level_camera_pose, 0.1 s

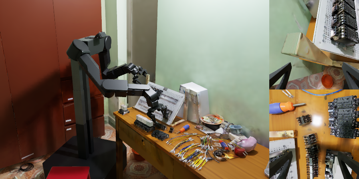R 171 785 1570, 34 94 -7, -78 24 -58, 87. L 86 669 2044, 73 62 -29, -61 39 -69, 99. Camera 874, 0 34 94, 100 0 0
R543696642534594493422524442087 L521667761573562471439539431099

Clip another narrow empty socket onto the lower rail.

R539699634526595484420512442087
